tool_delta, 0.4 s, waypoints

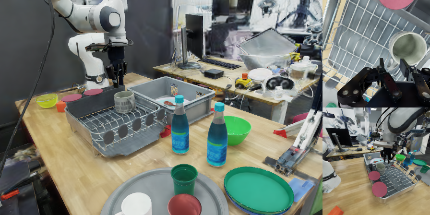R -210 303 920, -6 100 -6, 37 8 93, 38. Camera 515, -2 42 91, 100 6 0

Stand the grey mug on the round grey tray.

R510515499497496499500
